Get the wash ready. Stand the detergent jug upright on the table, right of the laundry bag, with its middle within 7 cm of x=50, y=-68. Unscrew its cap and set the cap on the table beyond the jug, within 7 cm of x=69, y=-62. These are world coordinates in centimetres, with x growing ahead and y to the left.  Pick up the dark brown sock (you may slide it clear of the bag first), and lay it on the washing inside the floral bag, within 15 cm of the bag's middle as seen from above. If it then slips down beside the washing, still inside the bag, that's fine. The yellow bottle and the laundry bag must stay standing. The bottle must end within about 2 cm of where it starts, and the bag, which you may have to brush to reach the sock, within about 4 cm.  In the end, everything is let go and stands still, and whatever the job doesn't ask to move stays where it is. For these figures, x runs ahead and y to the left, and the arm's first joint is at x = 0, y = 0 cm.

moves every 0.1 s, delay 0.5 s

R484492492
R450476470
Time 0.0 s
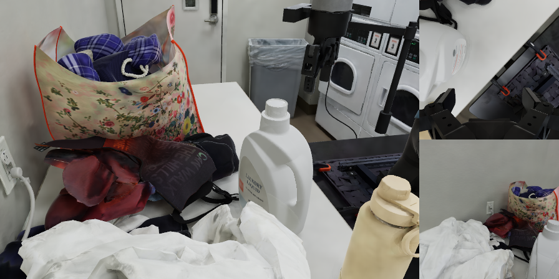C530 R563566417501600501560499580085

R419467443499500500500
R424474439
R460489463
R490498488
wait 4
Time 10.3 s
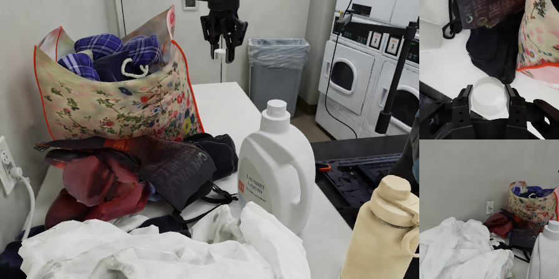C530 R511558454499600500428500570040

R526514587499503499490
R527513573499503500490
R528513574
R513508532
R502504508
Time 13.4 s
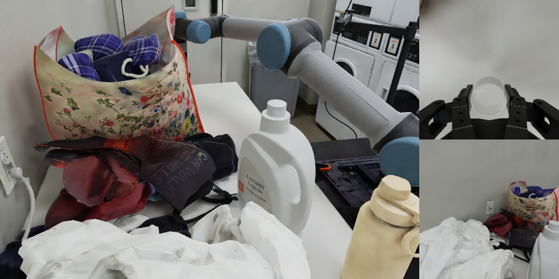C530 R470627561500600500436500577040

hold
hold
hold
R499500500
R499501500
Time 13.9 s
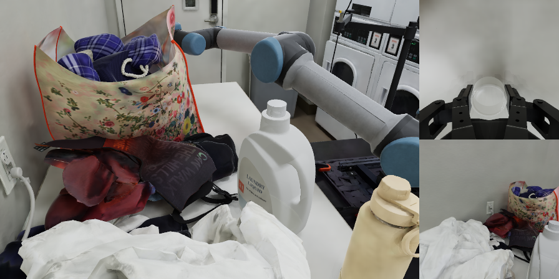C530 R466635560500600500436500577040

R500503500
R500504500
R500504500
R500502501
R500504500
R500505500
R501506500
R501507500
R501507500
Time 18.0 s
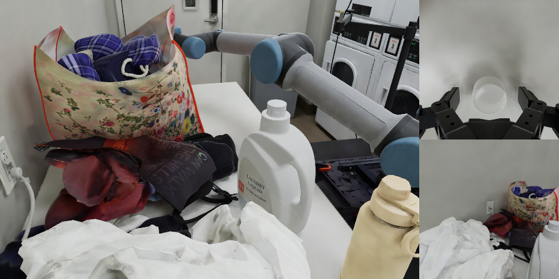C530 R466637560500600499437501578075

R499485501
R499489502
R499492501
R499494501
R499493501
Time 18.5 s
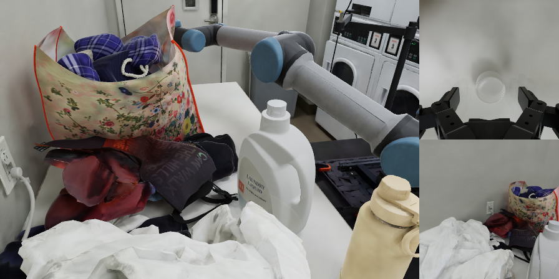C530 R466631560500600499437501578075

R499492501
R500496500
R500497500
R500498500
R500498500
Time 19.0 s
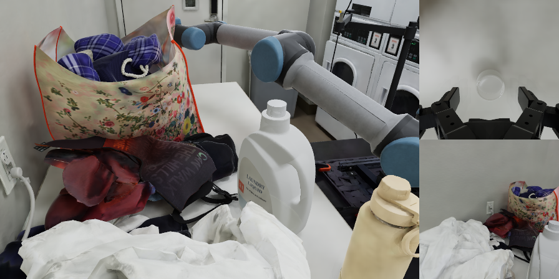C530 R466629560500600500437500578075

hold
hold
hold
hold
hold
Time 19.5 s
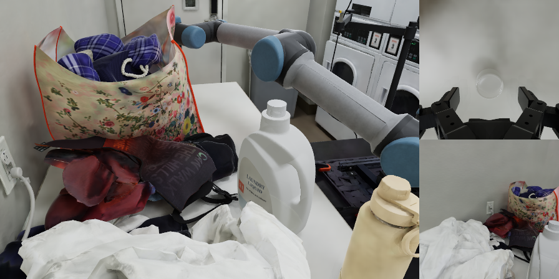C530 R466628560500600500437500578075

R500502497496499502500
R501503493491498505500
R501504489485498509500
R502502487482497512500
R501498486480497516500
R501492486479498519500
R500486488478499521500
R499480492479500523500
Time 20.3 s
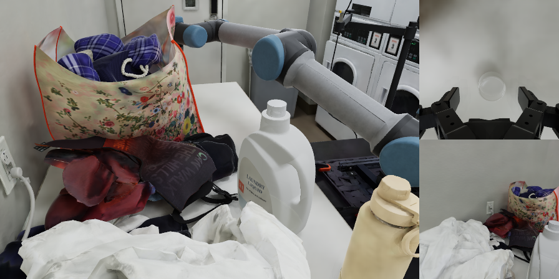C530 R466629558494599490435504576075

R499474496480501524500
R500471500482503524500
R501469504484504523500
R502470508487505521500
R502472509490505517500
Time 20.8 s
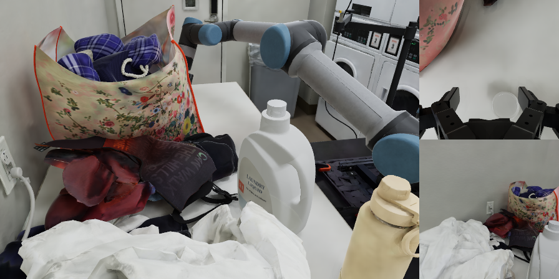C530 R466626552470587462432509572075

R502478509493504513500
R502487506496503508500
R501495503498501504500
hold
hold
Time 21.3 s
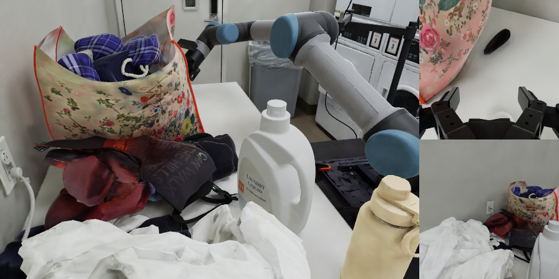C530 R466611554439556444434502575075

R501502500
R501502500
hold
hold
hold
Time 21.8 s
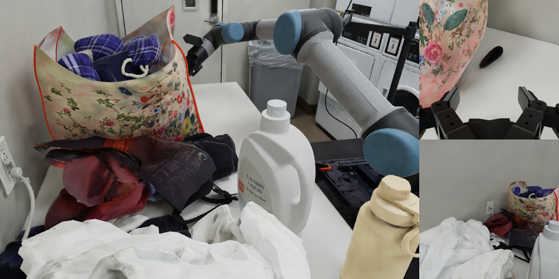C530 R466607555434550444435500576075

R487507497
R454522484499500501500
R416541463498500503500
R395553441496499505500
R404553431495498505500
R434539443496497504500
R470520469498498501500
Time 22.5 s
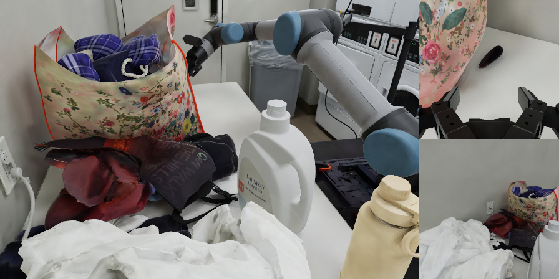C530 R462610554434550444435500576075

R492507490
R499502498
R499501498
R499502498
R499503498
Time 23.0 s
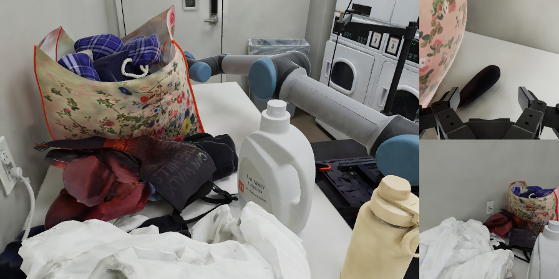C530 R427628531432542440433499575075

hold
hold
hold
hold
R497504496
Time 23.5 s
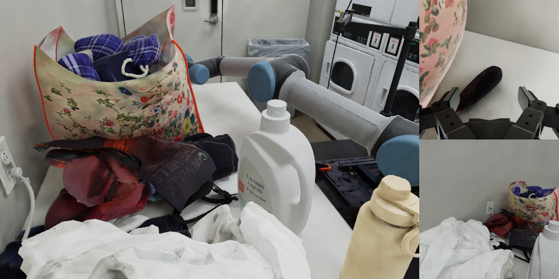C530 R427629531433543440433500575075

R494506492
R492507490
R492507491
R493507492
R494506493
R496504495
